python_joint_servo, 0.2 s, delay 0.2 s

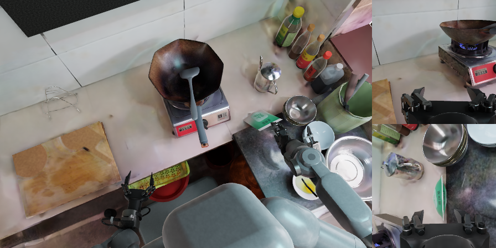R joints 34 -52 -91 134 148 10 34, 257 -504 197, 61 -21 -76, -78 0 -62, 65. L joints 30 -21 66 -132 -43 -7 -46, 342 77 190, 80 -47 -37, -51 -86 0, 88. Camera 93 -4 1312, 30 -15 -94, -45 -90 0
right.servo_j([0.586, -0.916, -1.591, 2.343, 2.591, 0.170, 0.597])
right.gripper.move(0.065)
left.servo_j([0.518, -0.365, 1.154, -2.302, -0.758, -0.124, -0.797])
left.gripper.move(0.088)

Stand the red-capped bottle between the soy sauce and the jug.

right.servo_j([0.573, -0.950, -1.552, 2.366, 2.599, 0.155, 0.619])
right.gripper.move(0.070)
left.gripper.move(0.089)
